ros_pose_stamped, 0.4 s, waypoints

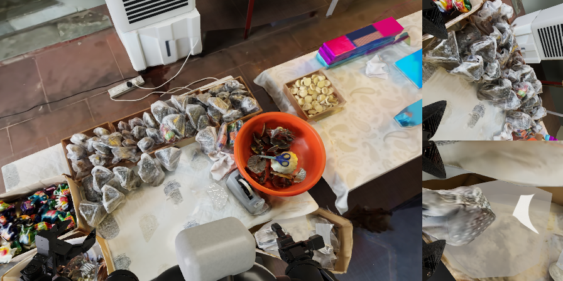R 213 -291 -31, 37 10 -92, -89 -24 -38, 92. L 267 448 247, 75 -29 -60, -36 -93 0, 92. Camera 40 10 1389, 42 -3 -91, -5 -100 1
right_pose: {position: {x: 0.2129, y: -0.2908, z: -0.0312}, orientation: {x: -0.778, y: 0.598, z: -0.120, w: 0.154}}
right_gripper: {position: 0.0924}
left_pose: {position: {x: 0.2674, y: 0.4480, z: 0.2470}, orientation: {x: 0.879, y: -0.165, z: 0.440, w: 0.085}}
left_gripper: {position: 0.0924}

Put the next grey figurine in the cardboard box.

right_pose: {position: {x: 0.2614, y: -0.2438, z: 0.0846}, orientation: {x: -0.831, y: 0.504, z: -0.180, w: 0.152}}
